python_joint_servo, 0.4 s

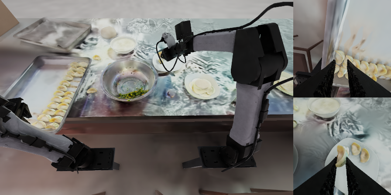R joints 18 125 92 -13 -13 -14, 533 -65 82, 57 42 -70, 60 -80 2, 22. L joints 61 98 67 -59 0 -41, 144 540 64, 0 0 -100, 98 19 0, 30. Camera -59 51 541, 54 -2 -84, -2 -100 1
right.servo_j([0.317, 2.175, 1.603, -0.233, -0.227, -0.252])
right.gripper.move(0.022)
left.servo_j([1.065, 1.706, 1.176, -1.037, 0.002, -0.708])
left.gripper.move(0.030)

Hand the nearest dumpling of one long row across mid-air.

right.servo_j([0.303, 2.177, 1.569, -0.205, -0.259, -0.260])
left.servo_j([1.073, 1.720, 1.168, -1.027, 0.000, -0.703])
